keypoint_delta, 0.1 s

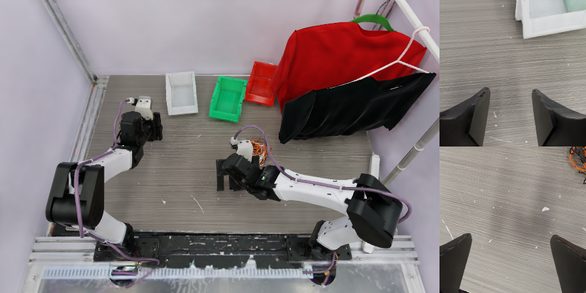R 36 880 378, -29 74 60, 96 20 21, 89. L -249 865 583, 11 46 88, 99 -5 -10, 47. Camera 961, -1 87 50, 100 1 0

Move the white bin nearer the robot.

R521494491503503500504500499 L519477534468523497477521481
